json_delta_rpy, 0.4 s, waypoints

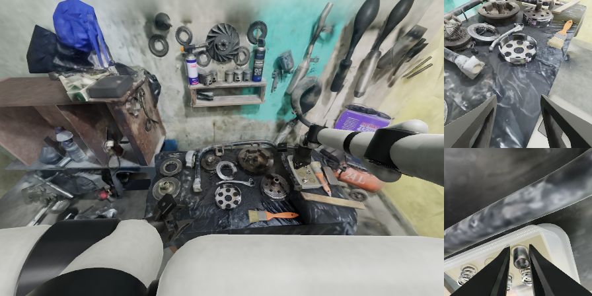R 571 -283 18, 1 1 -100, 94 -34 0, 23. L 308 187 74, 51 -72 -47, -81 -58 0, 55. Base. Camera 64 63 634, 71 1 -70, 1 -100 0

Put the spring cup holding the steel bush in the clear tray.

{"right": {"grip": 0.42}, "left": {"position": {"x": 0.0, "y": 0.0, "z": -0.1}, "rotation": {"roll": -0.1, "pitch": -0.1, "yaw": 0.0}}}
